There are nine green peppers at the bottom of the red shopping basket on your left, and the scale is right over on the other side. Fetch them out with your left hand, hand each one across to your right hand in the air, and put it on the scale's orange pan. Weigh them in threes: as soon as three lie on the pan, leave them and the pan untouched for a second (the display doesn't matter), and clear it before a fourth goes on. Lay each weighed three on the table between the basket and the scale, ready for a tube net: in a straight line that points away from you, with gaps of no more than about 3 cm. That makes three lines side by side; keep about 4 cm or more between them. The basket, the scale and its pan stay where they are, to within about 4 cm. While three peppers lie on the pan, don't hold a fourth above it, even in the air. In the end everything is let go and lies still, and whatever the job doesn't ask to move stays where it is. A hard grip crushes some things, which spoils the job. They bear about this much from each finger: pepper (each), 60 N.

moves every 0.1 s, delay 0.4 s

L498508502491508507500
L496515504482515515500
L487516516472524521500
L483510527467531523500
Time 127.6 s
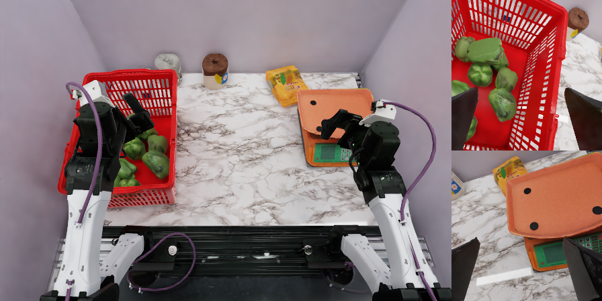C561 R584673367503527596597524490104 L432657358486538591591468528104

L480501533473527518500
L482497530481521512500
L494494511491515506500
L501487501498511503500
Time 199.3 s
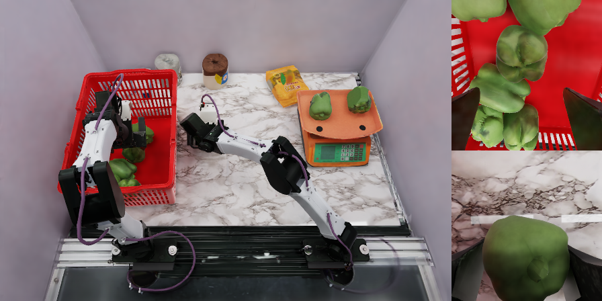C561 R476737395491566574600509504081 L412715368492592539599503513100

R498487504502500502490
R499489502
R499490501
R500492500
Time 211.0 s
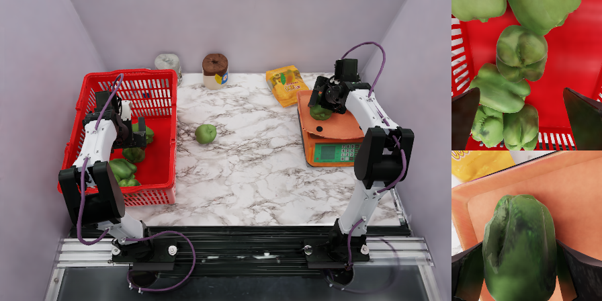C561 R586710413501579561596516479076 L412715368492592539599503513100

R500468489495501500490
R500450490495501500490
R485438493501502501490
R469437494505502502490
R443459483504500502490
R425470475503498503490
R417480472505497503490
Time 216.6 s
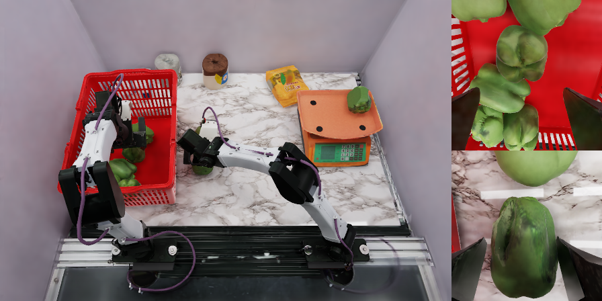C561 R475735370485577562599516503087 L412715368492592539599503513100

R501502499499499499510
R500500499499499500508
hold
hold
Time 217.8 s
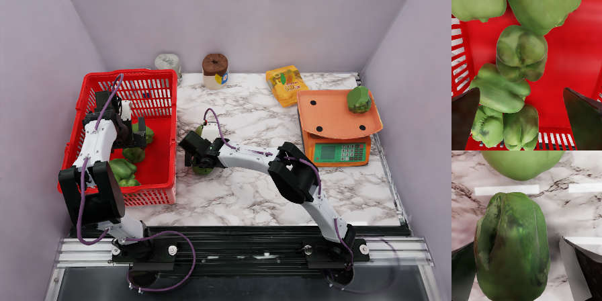C561 R478738369488580559599512504096 L412715368492592539599503513100

R523425497506501512500
R549441506506503513500
R567453512506503513500
R576462519506503514500
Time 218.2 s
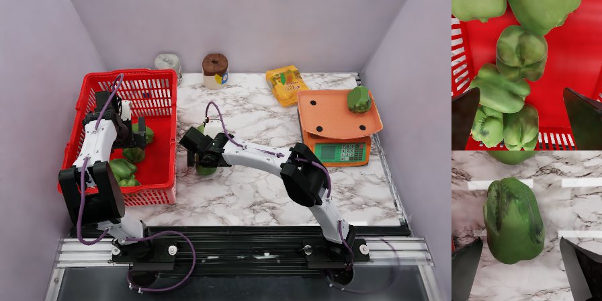C561 R482725363490581557599510505097 L412715368492592539599503513100

R574463522508502515500
R569466522509500515500
R567470521510498514500
R567472521511498514500
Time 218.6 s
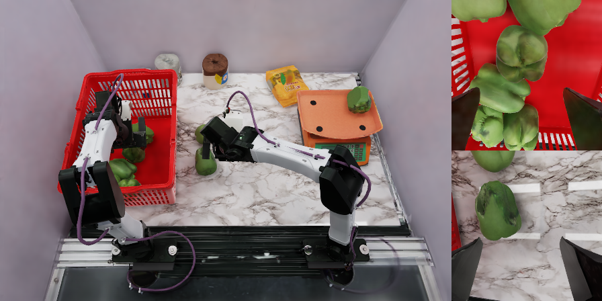C561 R499711363485579560598517501097 L412715368492592539599503513100

R567474521511497513500
R566474521512496512500
R566474523513496511500
R566476523514495509500
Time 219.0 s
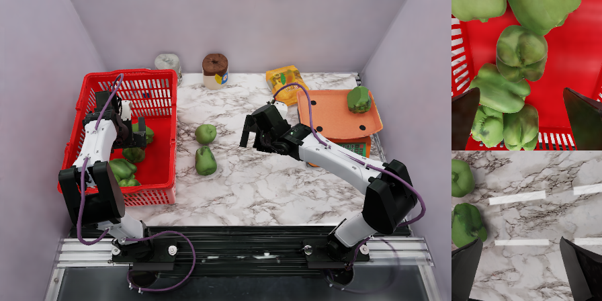C561 R527705370482575564596528495097 L412715368492592539599503513100

R567476523515495508500
R567476524515496505500
R568476524515497503500
R570477526514499498500
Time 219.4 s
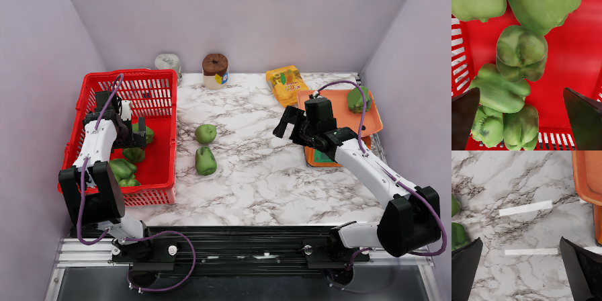C561 R550702376479569569593536491097 L412715368492592539599503513100

R574479529512501494500
R569475535509503486500
R563470540508504478500
R557465548508503472500
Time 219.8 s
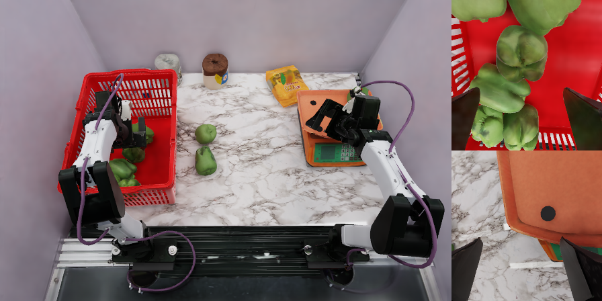C561 R581699383482562576590542487097 L412715368492592539599503513100

R558467553508504469500
R551474547507505474500
R540479539506504480500
R525480524506503487500
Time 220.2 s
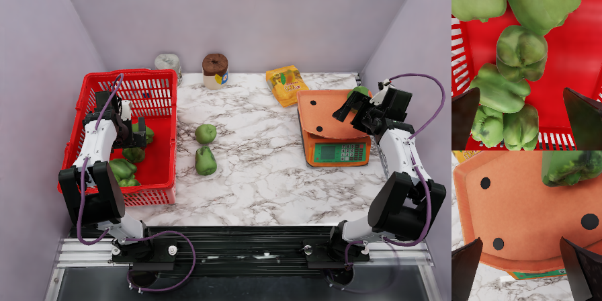C561 R604697392494560579593533482097 L412715368492592539599503513100

R515477516507502491500
R509476511508501494500
R506477510508501495500
R505477510508500496500
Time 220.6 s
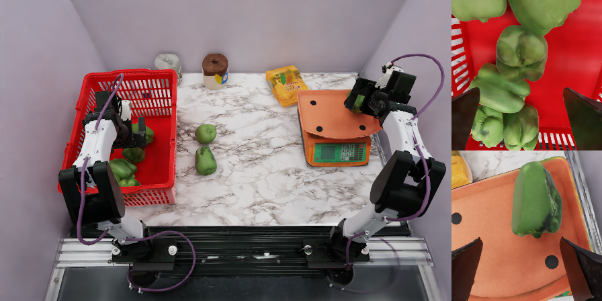C561 R616695404508560580597513481097 L412715368492592539599503513100

R505477510508501497500
R503479508507500497500
R503482506506500498500
R501489503503500499500
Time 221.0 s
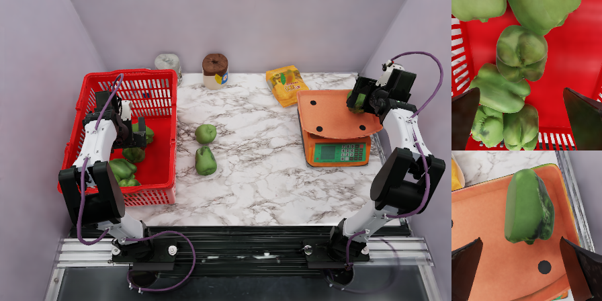C561 R618695406511559580598509480097 L412715368492592539599503513100

R500494500
R499496499
R499499498
R499499498
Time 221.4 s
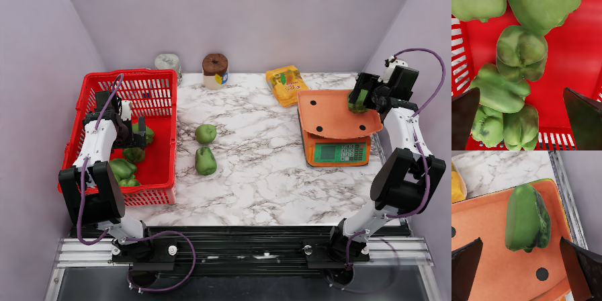C561 R619690408512554583598508480097 L412715368492592539599503513100

R499499498
R499499498
R499500498
R499501498
R499502499
R499503499
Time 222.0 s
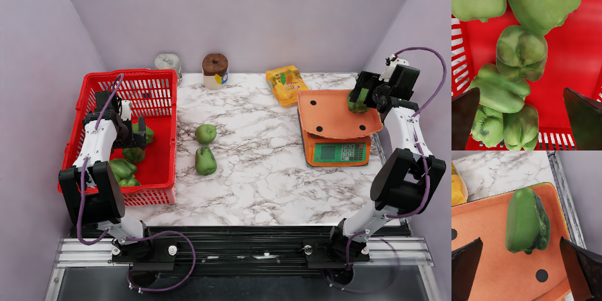C561 R619689408513553584598507480097 L412715368492592539599503513100

R500503499
R499503499
R500502499
R500502500
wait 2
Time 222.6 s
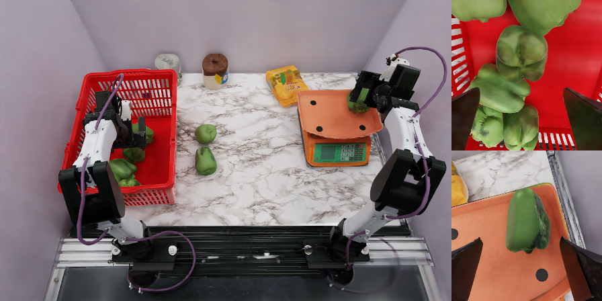C561 R619689408513553584598507480097 L412715368492592539599503513100

hold
R493503497
R486505494499500501500
R468509487497499502500
R450514480495497502500
R430519473493495503500
R421523469492494504500
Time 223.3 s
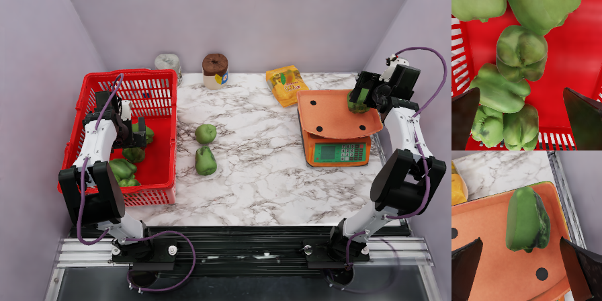C561 R619689408513554583598507480097 L412715368492592539599503513100

R420526467491495504500
R421528466491496504500
R422529466490497503500
R423529465490497503500
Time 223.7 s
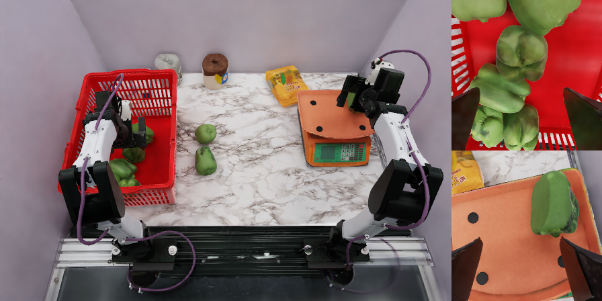C561 R604690403508555583599507486097 L412715368492592539599503513100

R424529466490497502500
R426529465490497502500
R427530465490497502500
R427531465490497502500
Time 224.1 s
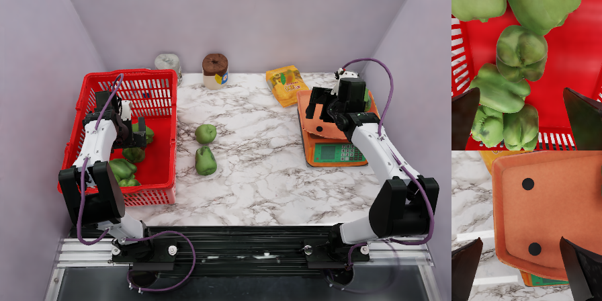C561 R576694394497560580600509496097 L412715368492592539599503513100

R426534466490497501500
R425535468489497500500
R424531470490497500500
R424524472492497501500
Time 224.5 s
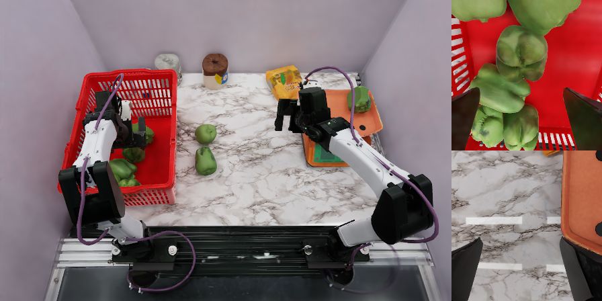C561 R549697384487564575599512507097 L412715368492592539599503513100

R424522472493496501500
R425525471492496500500
R426526471492496499500
R427527471492495498500
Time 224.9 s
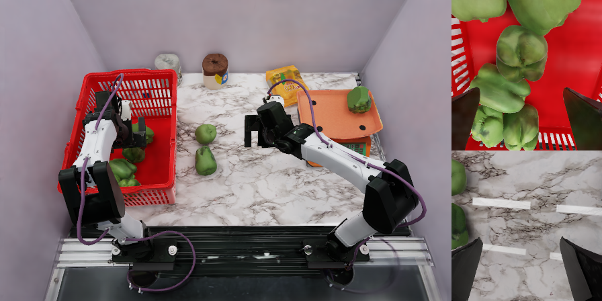C561 R523705373479571567598514516097 L412715368492592539599503513100

R441524476494496498500
R453520481496497498500
R477517489497500497500
R491513495498501497500
